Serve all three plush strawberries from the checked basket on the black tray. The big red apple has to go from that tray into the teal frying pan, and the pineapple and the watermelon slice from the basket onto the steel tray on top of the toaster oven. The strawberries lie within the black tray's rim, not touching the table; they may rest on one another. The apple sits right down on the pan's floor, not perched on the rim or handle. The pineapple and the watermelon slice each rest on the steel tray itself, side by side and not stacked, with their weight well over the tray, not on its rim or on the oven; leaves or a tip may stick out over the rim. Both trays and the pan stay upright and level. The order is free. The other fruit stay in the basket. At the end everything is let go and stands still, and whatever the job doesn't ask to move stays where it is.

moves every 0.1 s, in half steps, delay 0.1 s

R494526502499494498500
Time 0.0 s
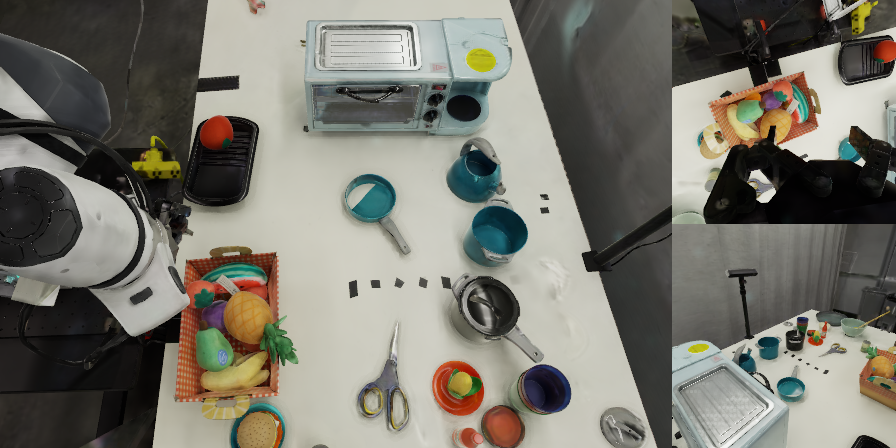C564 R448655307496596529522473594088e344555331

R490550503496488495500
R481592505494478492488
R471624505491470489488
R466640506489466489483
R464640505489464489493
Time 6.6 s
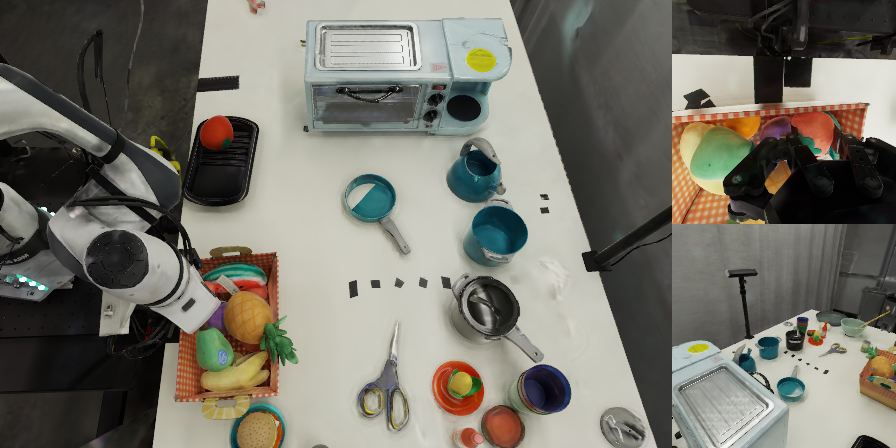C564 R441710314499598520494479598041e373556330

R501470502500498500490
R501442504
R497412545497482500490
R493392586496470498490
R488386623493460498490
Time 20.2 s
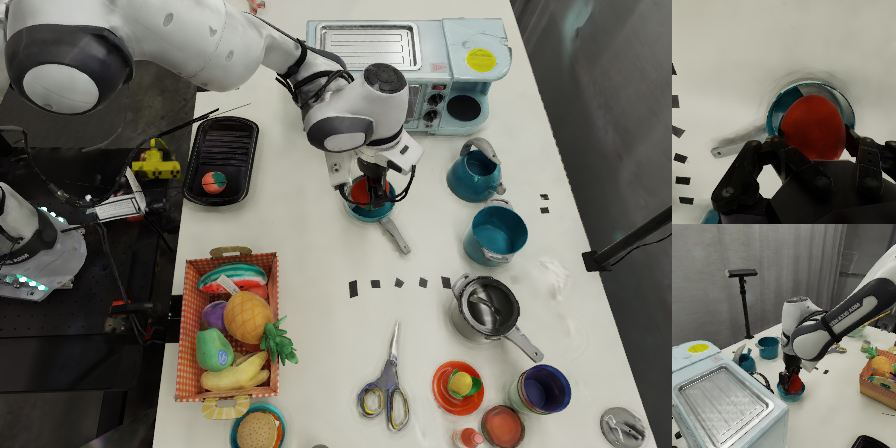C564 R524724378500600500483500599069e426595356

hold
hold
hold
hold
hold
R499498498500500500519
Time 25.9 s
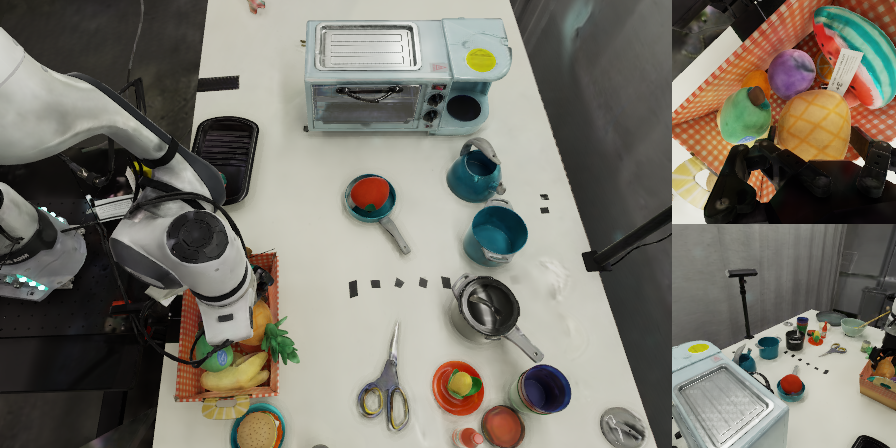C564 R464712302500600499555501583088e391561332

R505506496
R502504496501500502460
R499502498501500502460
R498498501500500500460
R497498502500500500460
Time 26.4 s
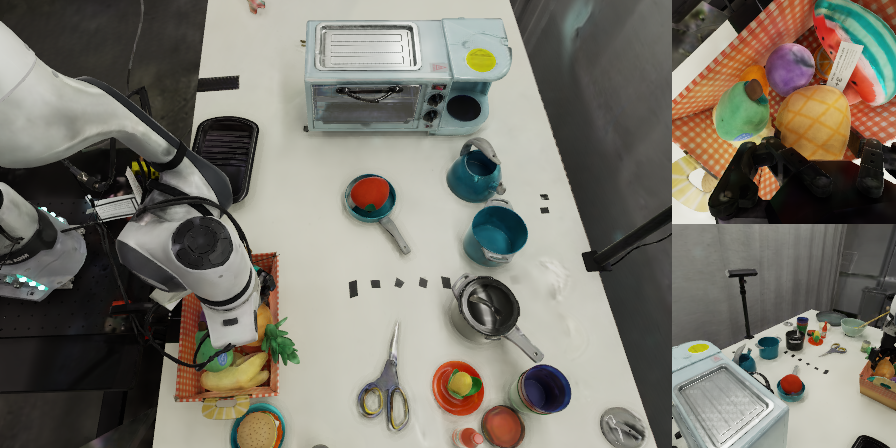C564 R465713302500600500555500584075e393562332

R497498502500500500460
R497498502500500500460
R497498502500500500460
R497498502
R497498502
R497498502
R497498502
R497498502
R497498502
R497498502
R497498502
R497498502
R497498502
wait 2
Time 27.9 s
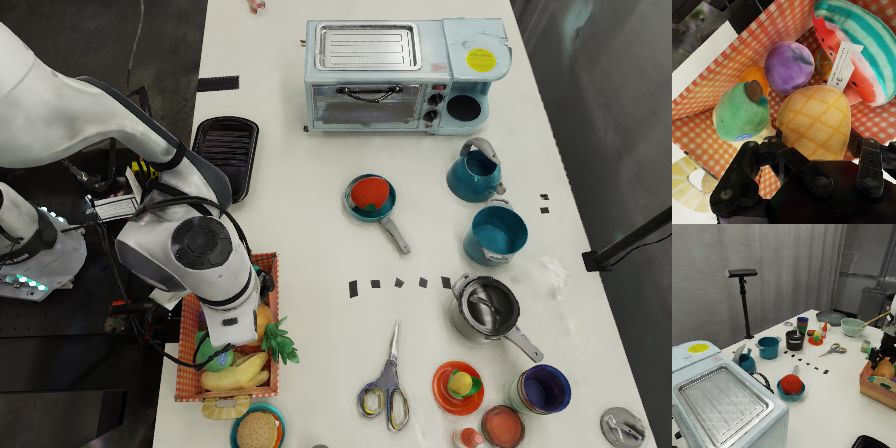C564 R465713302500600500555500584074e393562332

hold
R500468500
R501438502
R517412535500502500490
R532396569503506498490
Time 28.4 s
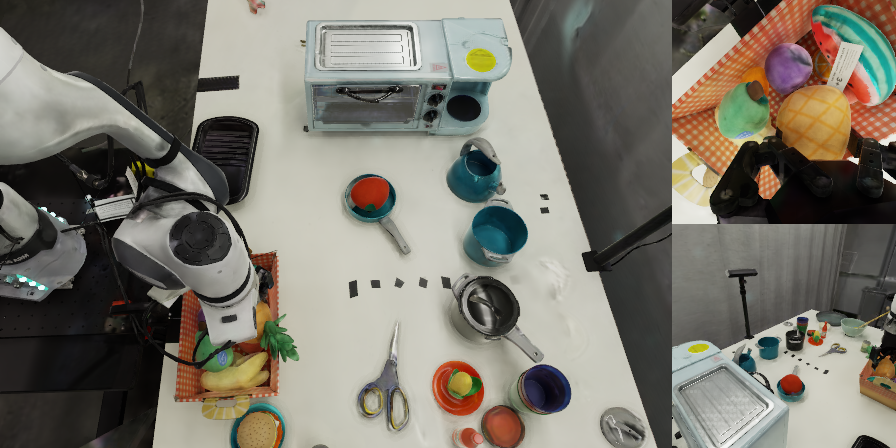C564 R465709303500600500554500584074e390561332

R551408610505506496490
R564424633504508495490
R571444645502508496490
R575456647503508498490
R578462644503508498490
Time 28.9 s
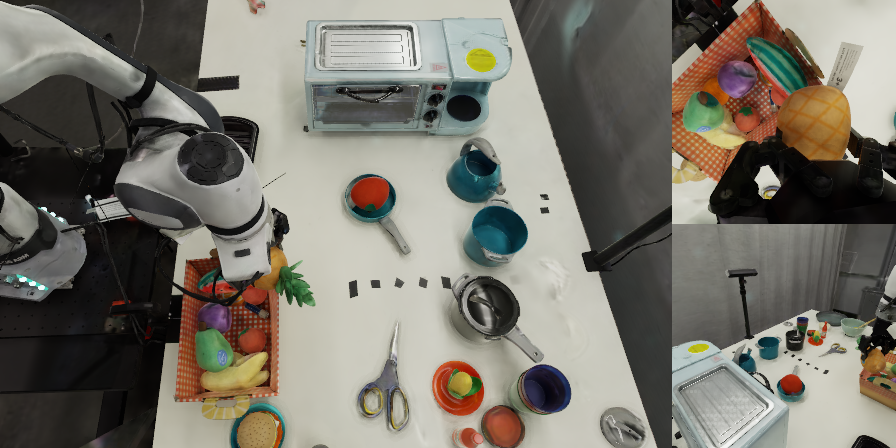C564 R474694325504600504556495583073e379557335

R582464644503508498490
R585464647504510499490
R587468650504510499490
R591472652506510498490
R592476654507510500490
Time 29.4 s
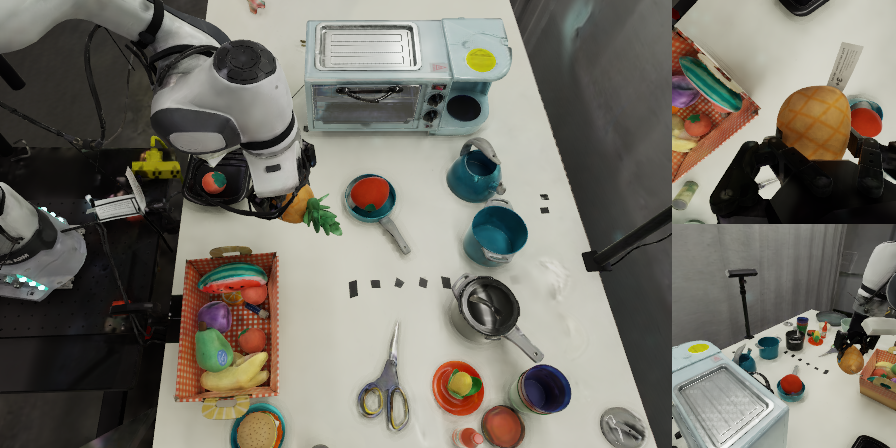C564 R486684354508600505557491582073e381557340

R592478656507510500490
R593478658507512500490
R595480661507512500490
R595480661507510500490
R597480663508510501490
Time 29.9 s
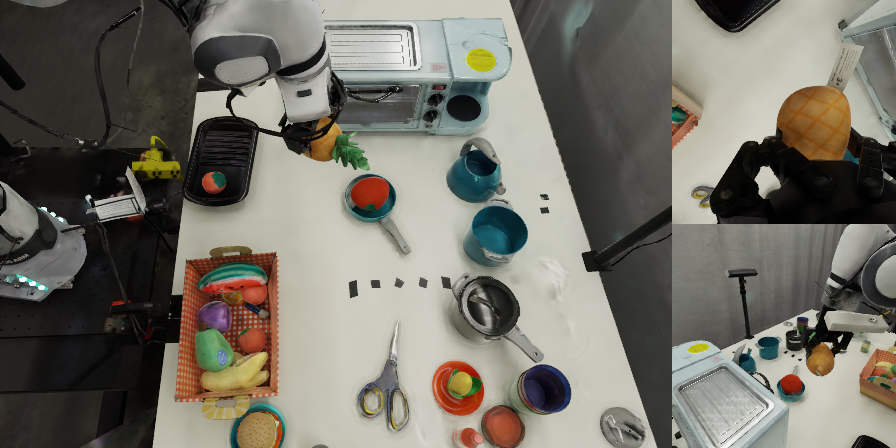C564 R499676382512599508559486579073e388560347

R598482664508510501490
R599482666507510500490
R598484667506510501490
R599486669506510501490
R599486669506510501490
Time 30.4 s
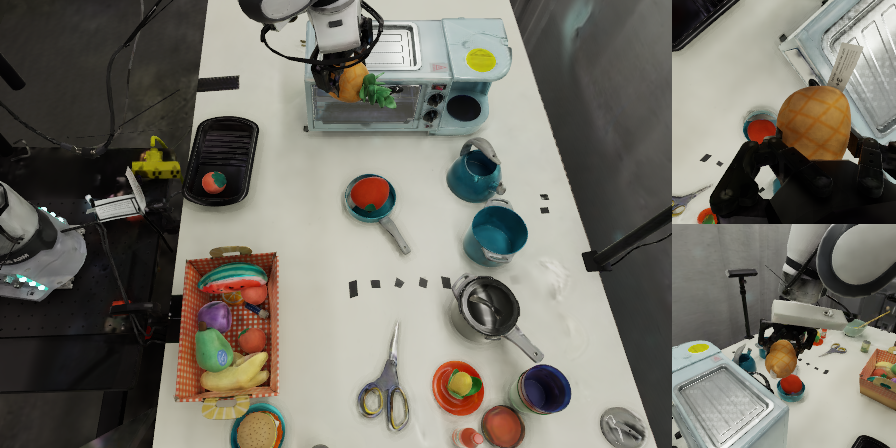C564 R512668411515598512562481576073e398568357

R602486669504510499490
R603488668504508499490
R599508656503508498490
R593530645503508498490
R573562603502506499490
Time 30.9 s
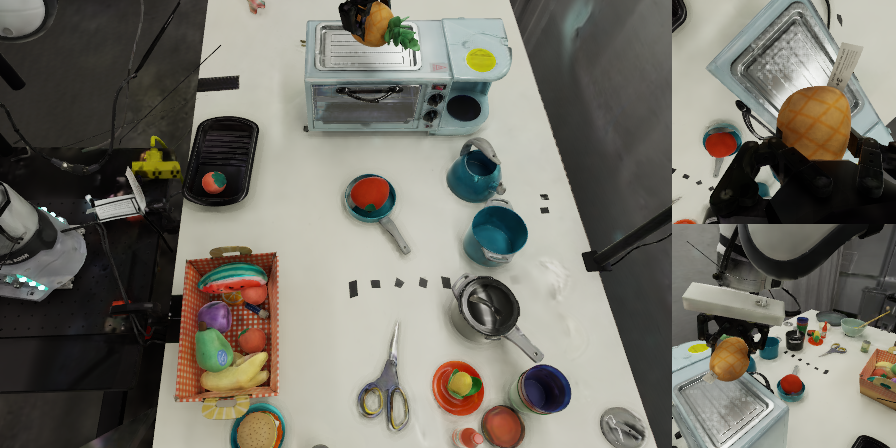C564 R524660440517597516564477573073e409581369

R555584566
R540588535
R527578519
R522552516
R521534514
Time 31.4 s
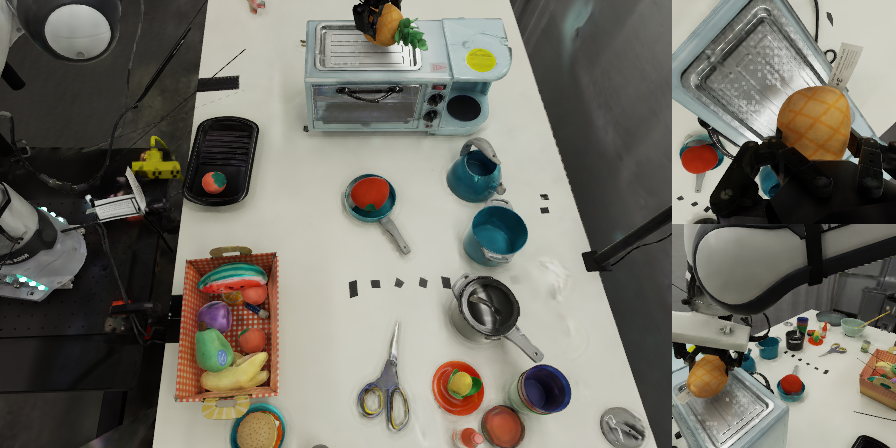C564 R530671448516597515565478573073e417595376

R520522513
R520520513
R519522511
R516524511
R514524509
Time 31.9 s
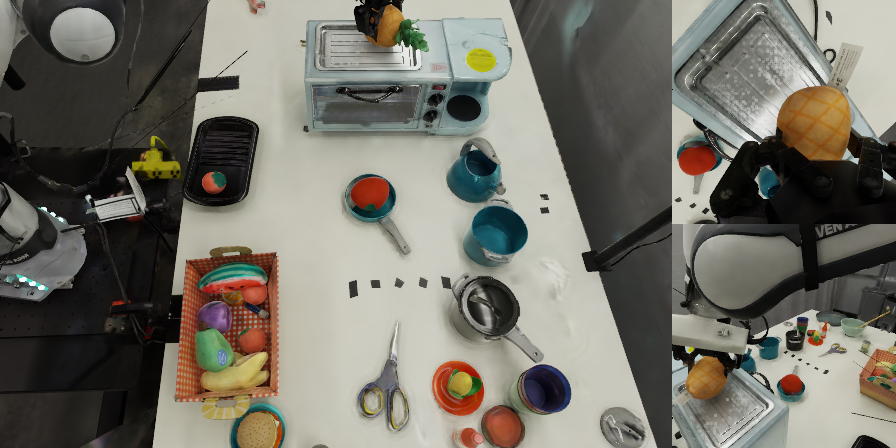C564 R531672449517597516565477572073e418597376

R513518507
R509508506
R504500502
R502494499
R499494498
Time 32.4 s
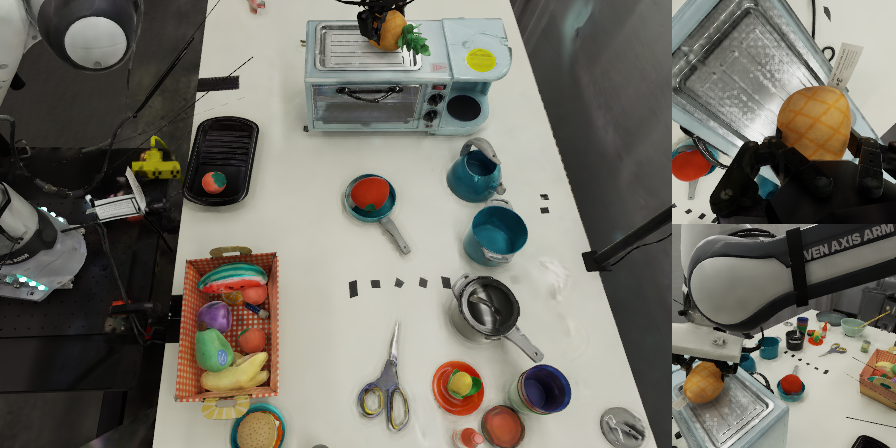C564 R533675451518597516566476572073e419600377

R498496497
R496498495
R496500495
R495500496
R495500496
R495500496
R495500496
R495500496500500500515
R495498496500500500515
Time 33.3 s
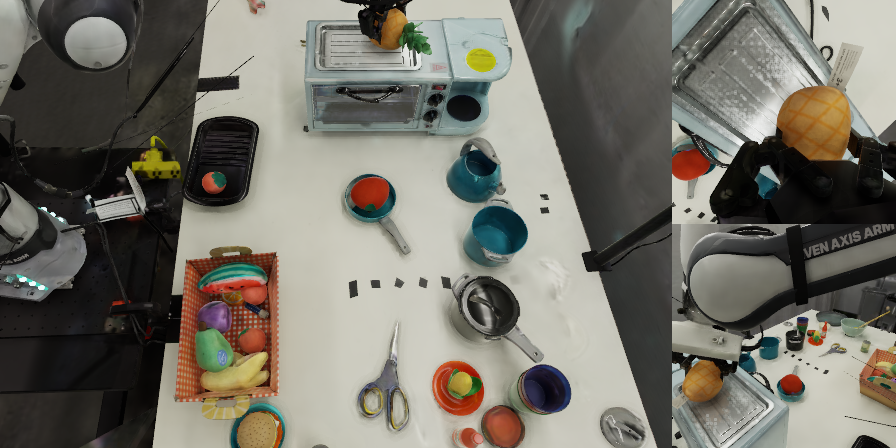C564 R533674451518597516566476572073e419600377

R495496496500500500515
R495494496500500500510
R488466491
R485438487
R463428448503492500500
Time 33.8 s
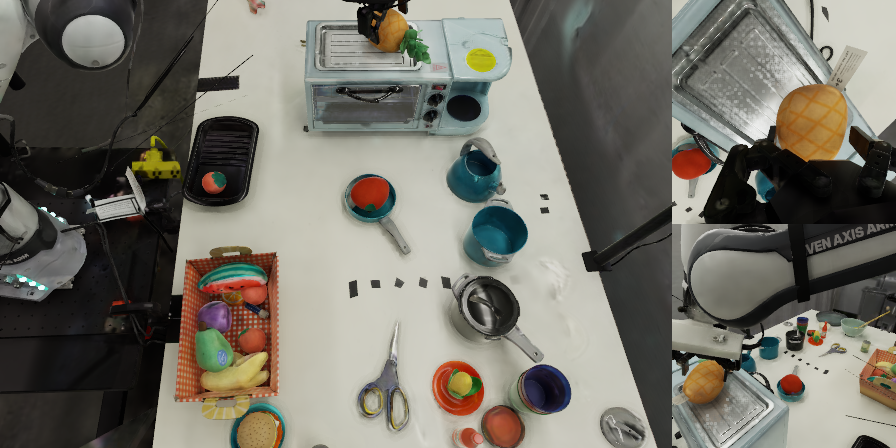C564 R533672450518597516566476571088e418598376

R459444446501492502500
R438450409506484501500
R420466382511478501500
R402476356516472501500
R386482341520468503494
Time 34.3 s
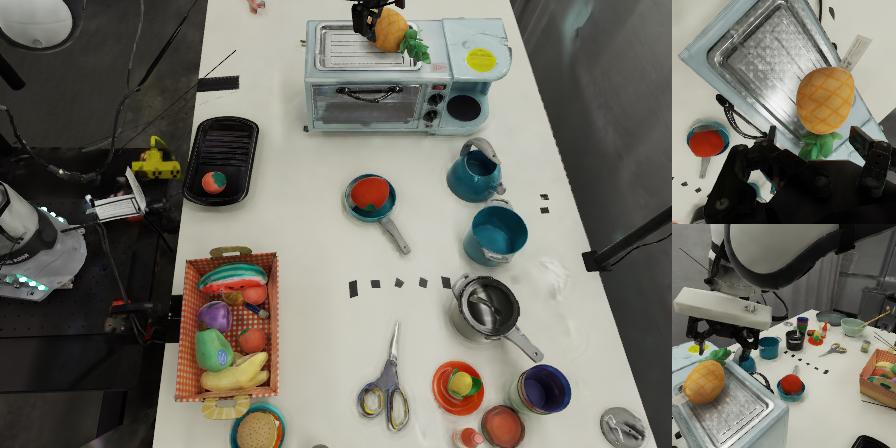C564 R529662437519596518561474575088e411583368

R375484336521466501494
R371486337522466499493
R373488340520468497500
R378488344522468496500
R383490347521468494500
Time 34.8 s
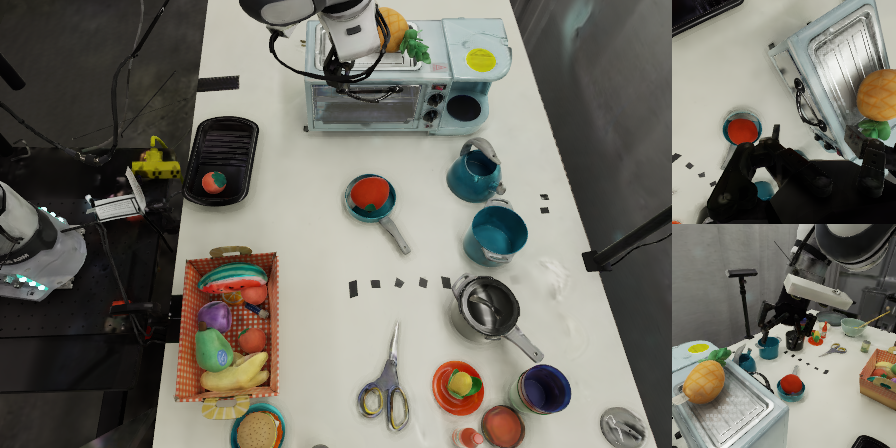C564 R511660405512594531547467582080e395564351

R392494349521468494495
R395498349521468494495
R397508352522468496494
R401516354524468495500
R406528358524468495500
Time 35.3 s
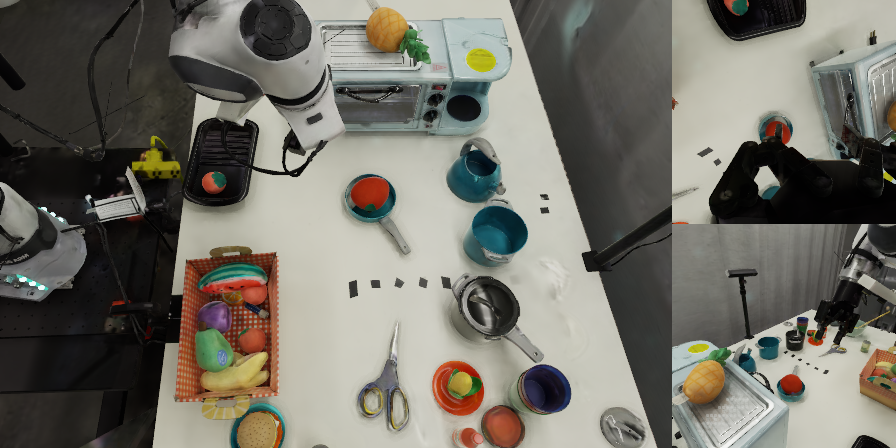C564 R493662374506591542531459585074e379557340

R413538363524468492500
R422550368524470492495
R427560372524470492495
R432568375524470492494
R440576375522470493500
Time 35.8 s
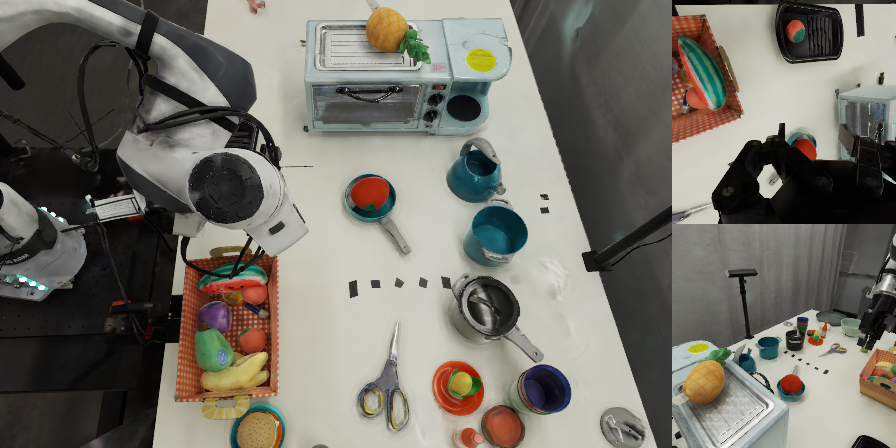C564 R474673345497585552515449585068e376556333

R447582374522470493500
R452588371522470493500
R456586373521472494500
R463582372518472494500
R478564396514476495500
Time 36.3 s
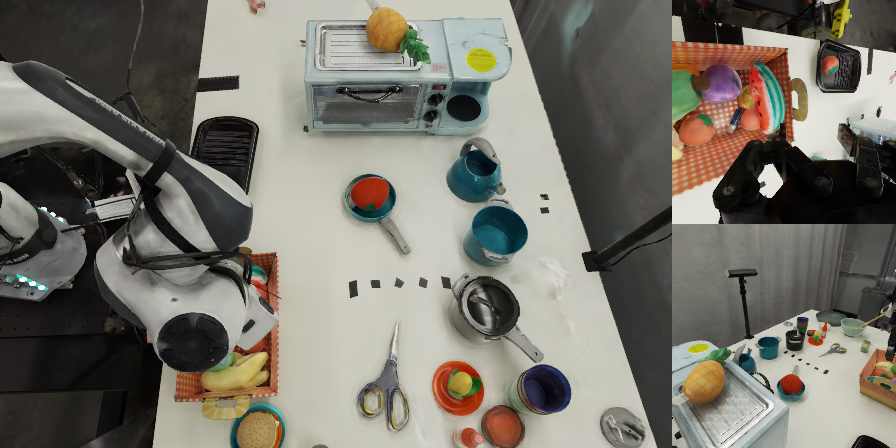C564 R459688322489579561500439579066e385559328

R491550416511480494500
R506528448508484497500
R516512468505488496500
R519502478502492496500
R519496483500494497500
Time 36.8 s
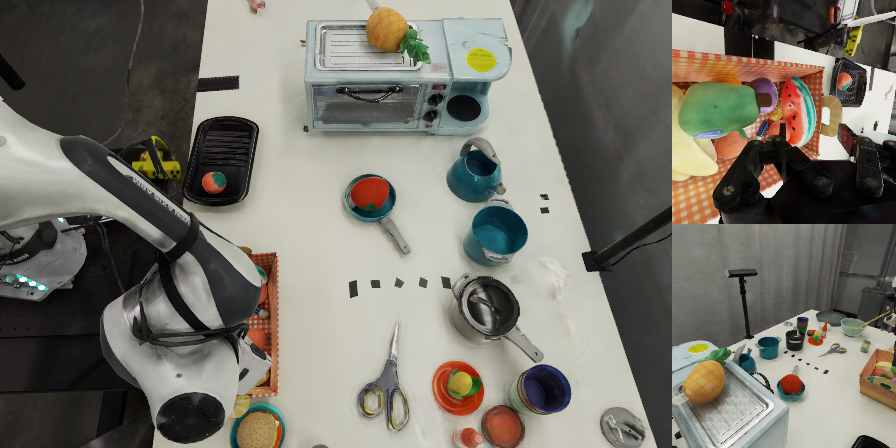C564 R454697311485575564494434575066e395564323

R518494484500494497500
R516494485500494497500
R515498486
R509502488
R502504493
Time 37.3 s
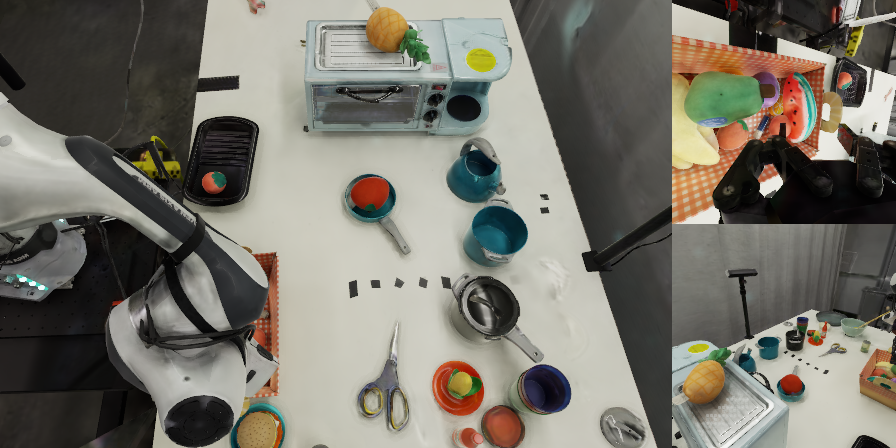C564 R456696310484575564491435575066e396565323

R499504496
hold
hold
R500496503
R500496503
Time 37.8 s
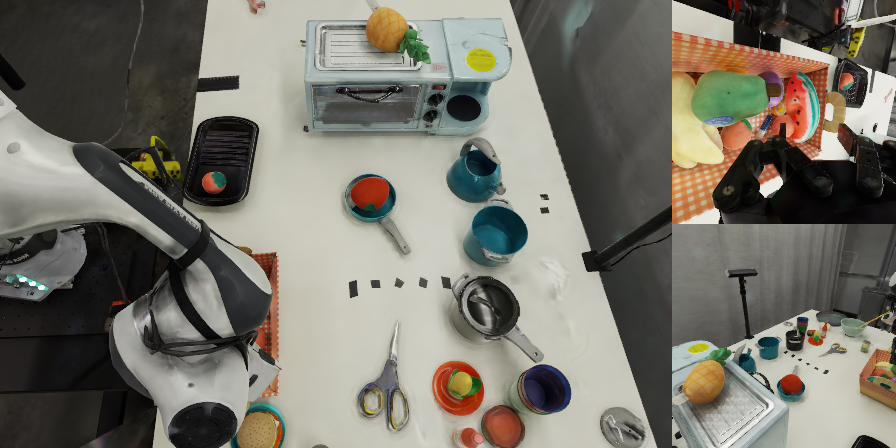C564 R456697309483575564491434575066e398566322

R500496503
R500496503
R500496503
R500496503
R500496503
R495520524
R490542543
R486570564
R484592575499500498500
R488592570
R489584559
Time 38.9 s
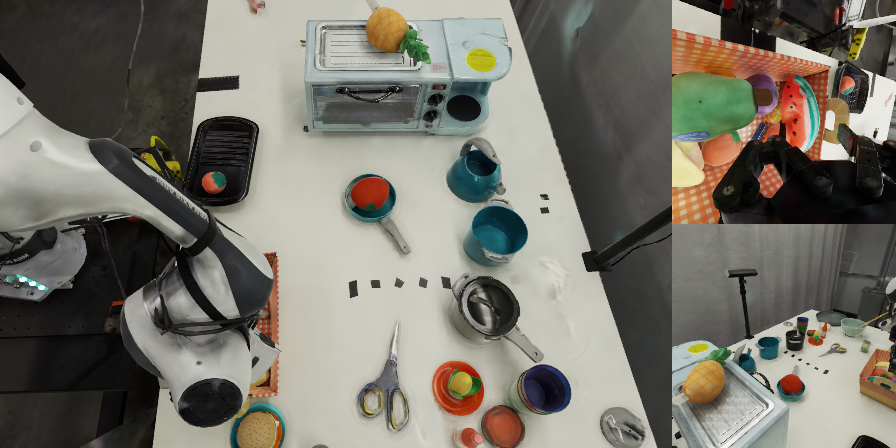C564 R454703317481574564490434574066e399567323

R494570545498504497500
R498558534498506494500
R501542522498506494500
R503528510496506495500
R504520505496506495500
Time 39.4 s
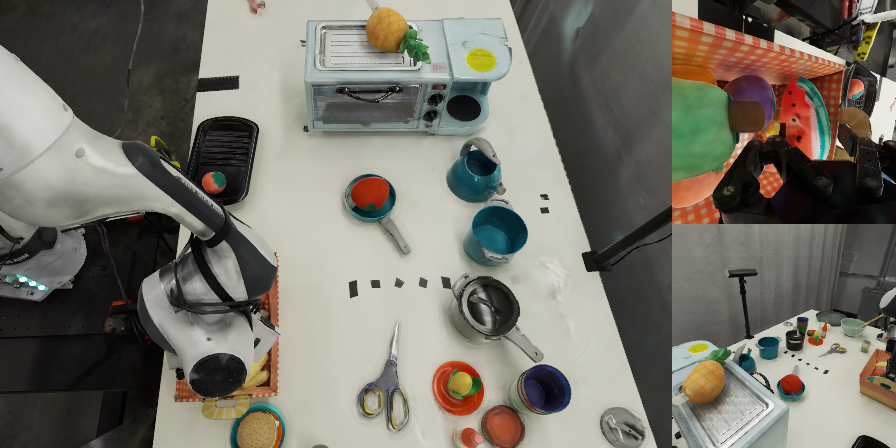C564 R452712324480574564489433574066e403569325

R505518504496506495500
R505516504498506497500
R506516505498506497500
R504514505
R501512502
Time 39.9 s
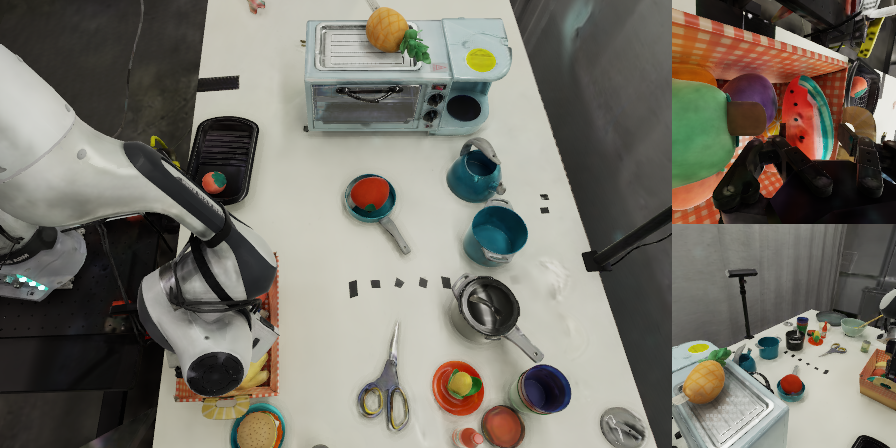C564 R452713325482575564490434574066e404569325

R500508500
R500504497
R499500496500500500460
R500498497500500500460
R500498497500500500460
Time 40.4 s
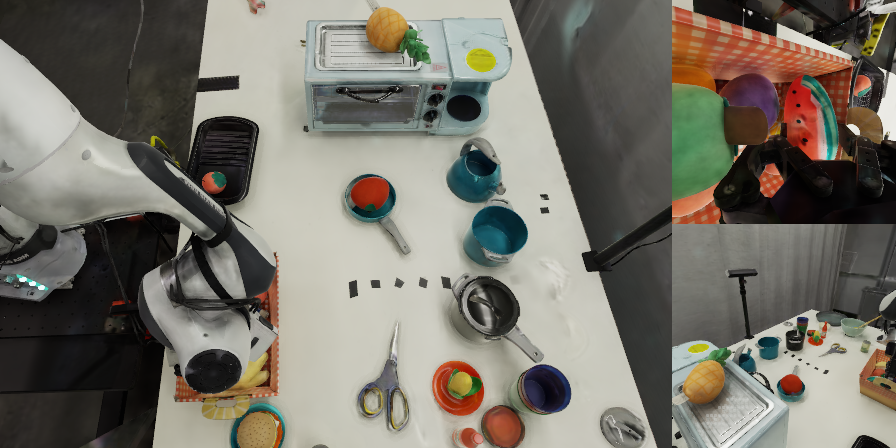C564 R452715325483575564490434575059e404569325

R500498500500500500460
R501498502500500500460
R501498502500500500460
R501498502500500500460
hold
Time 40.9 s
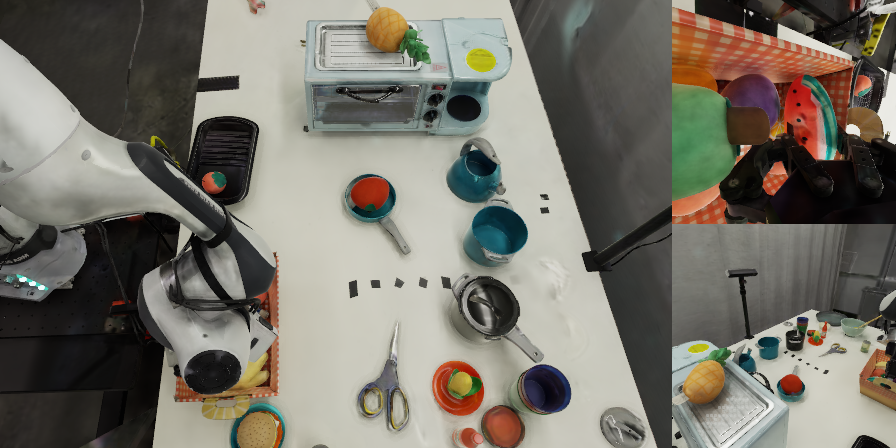C564 R452715325483575564490435575050e403569325

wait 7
R504468489
R506438478
R516390485497506502490
R519350498495512506490
R526334541489522511490
R528334579483532513490
R523344609479538516490
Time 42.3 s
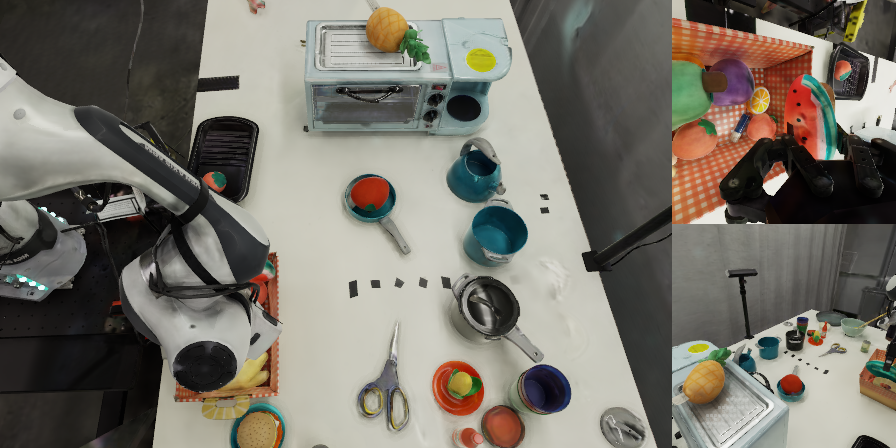C564 R460696325489577563497436577050e392562327

R518354622476540518490
R518370622473542518490
R522380621472544516490
R528400625471548517490
R534416627471550517490
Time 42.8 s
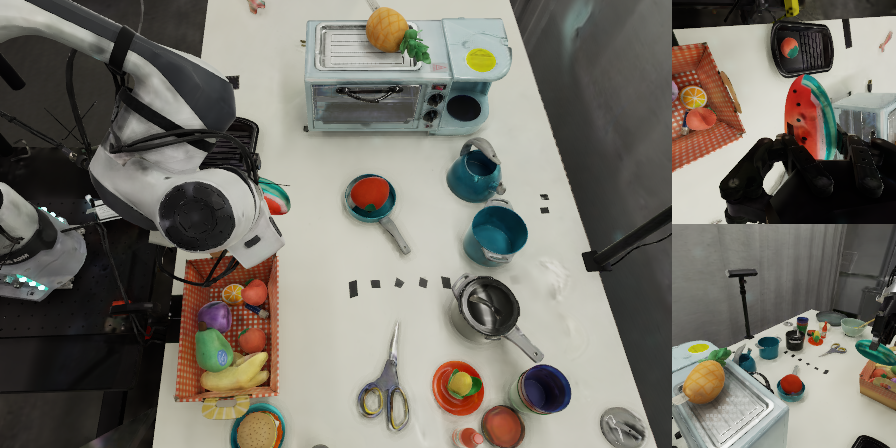C564 R469669350497583556523446581050e369555333

R543444636471550517490
R552468641471548517490
R561490645471546517490
R570504648471546517490
R578516652472546516490
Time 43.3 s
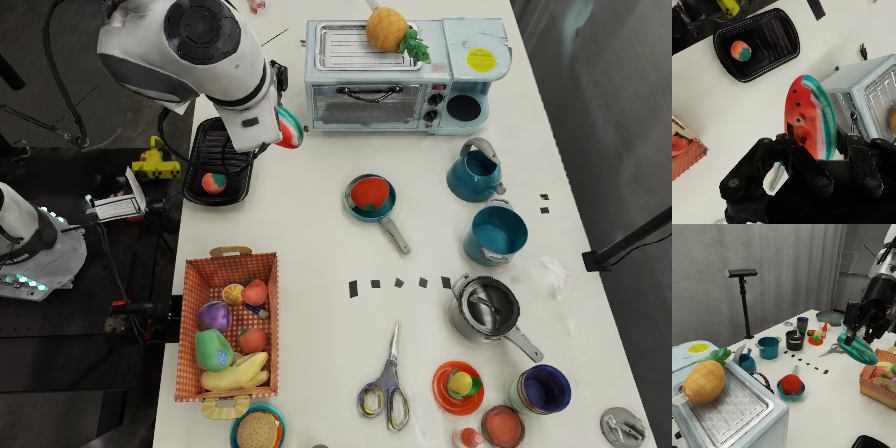C564 R476657379504590543551461577050e364554338

R587524653473546518490
R592528656475546517490
R596528658475546517490
R598528662475548517490
R599528666475548517490
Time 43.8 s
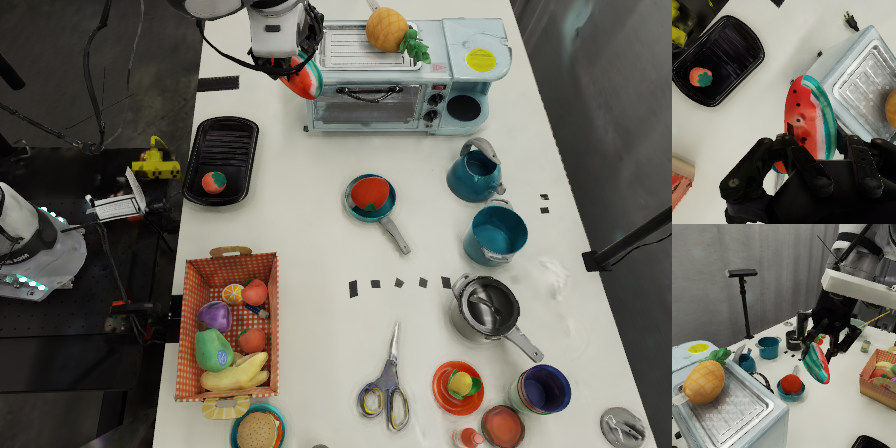C564 R487658409506596527574477564050e379558347

R596528666476548518490
R598528664476548518490
R593542645477544515490
R590556628478540514490
R573574583480528510490
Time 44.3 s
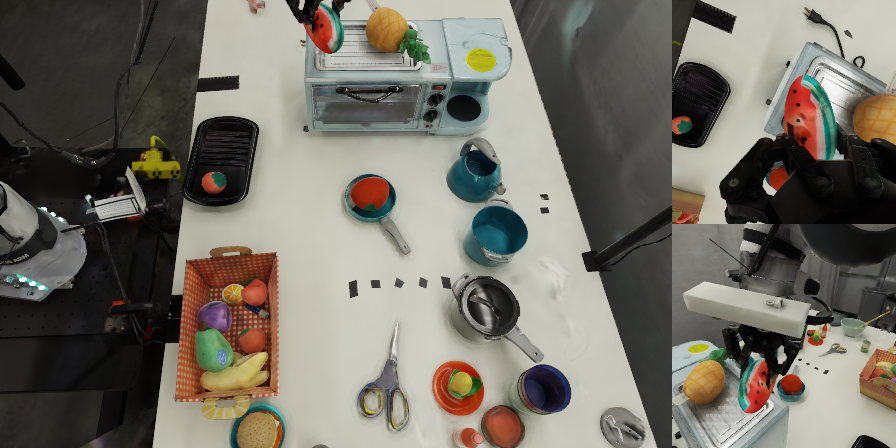C564 R499661440504599515590490543050e401571361

R558586546485518507490
R543580513488512504490
R531566494490508503490
R523538490493506500490
R518518491493504498490
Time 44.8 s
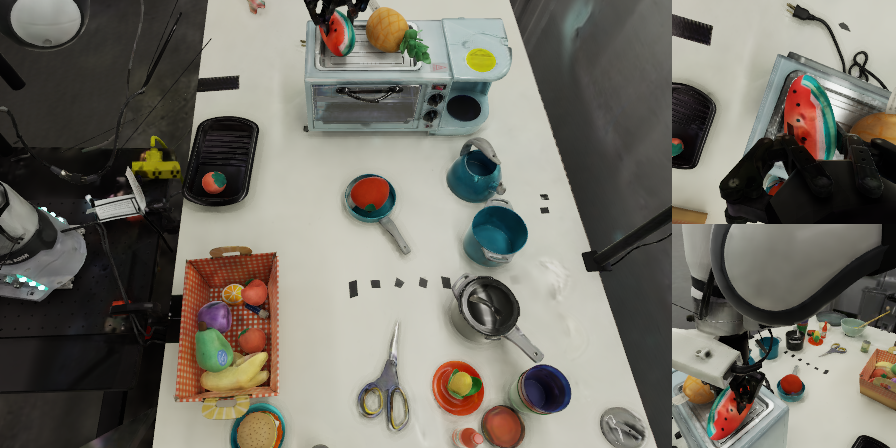C564 R505674450500599510593496536050e411585371

R515508493493504498490
R514506492493504498490
R514508492493504498490
R513510490493504498490
R510510493494502499490
